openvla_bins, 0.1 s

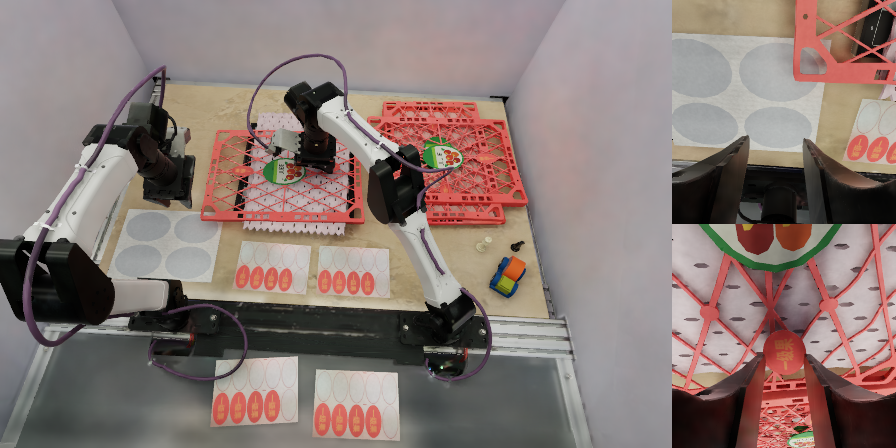R -22 -158 974, -9 37 93, -3 -93 37, 32. L -355 -52 825, -4 18 98, 100 4 4, 44. Camera 867, 2 -46 -89

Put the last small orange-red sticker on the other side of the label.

128 128 128 128 128 128 63 128 128 128 128 128 128 126
